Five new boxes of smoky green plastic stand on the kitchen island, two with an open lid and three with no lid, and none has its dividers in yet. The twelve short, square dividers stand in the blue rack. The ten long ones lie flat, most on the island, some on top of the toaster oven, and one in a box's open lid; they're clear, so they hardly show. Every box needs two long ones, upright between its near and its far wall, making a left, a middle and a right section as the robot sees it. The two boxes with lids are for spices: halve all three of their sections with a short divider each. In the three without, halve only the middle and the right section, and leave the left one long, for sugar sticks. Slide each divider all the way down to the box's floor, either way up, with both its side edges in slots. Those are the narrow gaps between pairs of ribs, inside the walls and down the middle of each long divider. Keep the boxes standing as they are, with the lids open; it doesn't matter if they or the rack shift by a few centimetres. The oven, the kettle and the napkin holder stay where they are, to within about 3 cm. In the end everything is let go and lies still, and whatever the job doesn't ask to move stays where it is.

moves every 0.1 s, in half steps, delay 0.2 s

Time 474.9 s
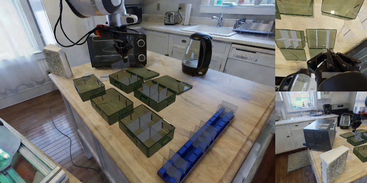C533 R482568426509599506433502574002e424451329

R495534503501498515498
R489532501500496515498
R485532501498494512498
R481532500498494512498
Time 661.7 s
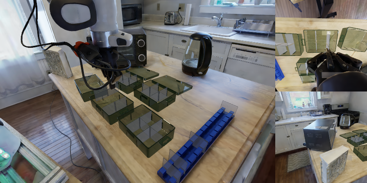C533 R470576376498600505436495576002e389437331

R497508497
R497504497
R497502497
R497502497
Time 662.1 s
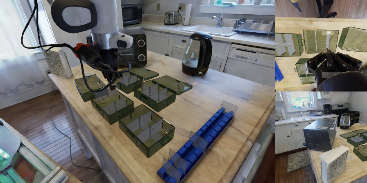C533 R470577376498600505436495576002e390437332

R497502497
R497502497
R497502497
hold
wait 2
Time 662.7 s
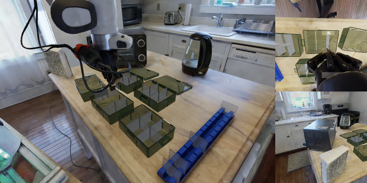C533 R470577376498600505436495576002e391437332

hold
R502500501
R502502501
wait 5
R500506500
R500508500
R500508500
R500504500
hold
hold
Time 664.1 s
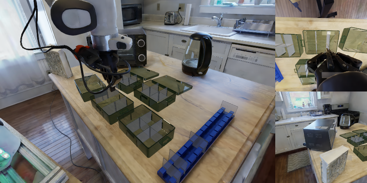C533 R470578376498600505436495576002e391437332

hold
R502502501
R502504501
R502506501
R500508500
R500508500
R500508500
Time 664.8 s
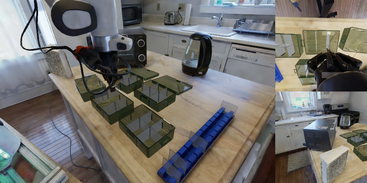C533 R470579376498600505436495576002e392438332

R500506500
R500506500
R500506500
R500506500
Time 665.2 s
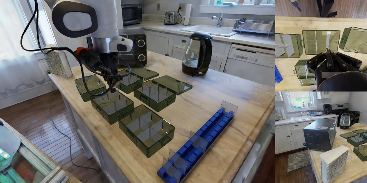C533 R470580376498600505435495576002e393438332

R500506500
R500506500
R500504500
hold
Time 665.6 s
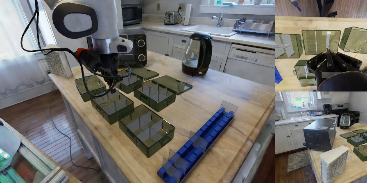C533 R470580376498600505435495576002e393438332

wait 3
R500504500
R500510500
R500514500
R498518499
R498520499
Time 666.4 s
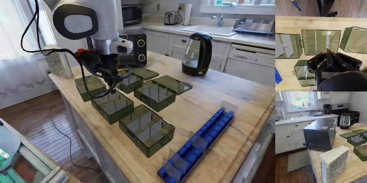C533 R470581376498600505435495576002e394438332

R498522499
R500520500
R500516500
R500512500
